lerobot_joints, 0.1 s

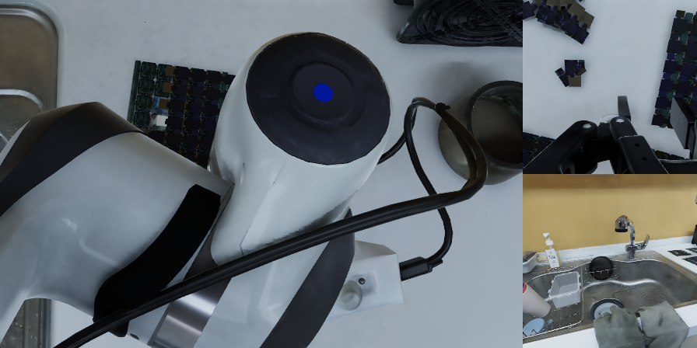R joints -18 22 -9 -109 5 131 -40, 561 -276 47, 0 0 -100, -18 98 0, 36. Camera 453 -208 699, 23 -13 -97, -3 -99 12
{"j1.pos": -18.1, "j2.pos": 22.2, "j3.pos": -8.7, "j4.pos": -109.1, "j5.pos": 4.9, "j6.pos": 131.5, "j7.pos": -40.2, "grip.pos": 41}

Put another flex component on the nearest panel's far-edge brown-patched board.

{"j1.pos": -17.2, "j2.pos": 24.1, "j3.pos": -11.1, "j4.pos": -106.7, "j5.pos": 6.4, "j6.pos": 130.8, "j7.pos": -27.7, "grip.pos": 41}
